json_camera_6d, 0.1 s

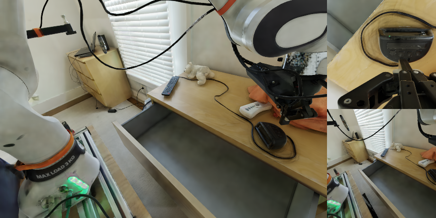R 362 36 398, 25 77 59, 8 -62 78, 0. Camera 420, -13 -77 -62
{"arm": {"position": [0.362, 0.036, 0.398], "rotation": [-0.964, 0.153, 0.217, 0.076, -0.622, 0.779], "gripper": 0.000}}

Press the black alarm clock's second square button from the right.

{"arm": {"position": [0.372, 0.037, 0.401], "rotation": [-0.961, 0.158, 0.227, 0.077, -0.634, 0.769], "gripper": 0.000}}
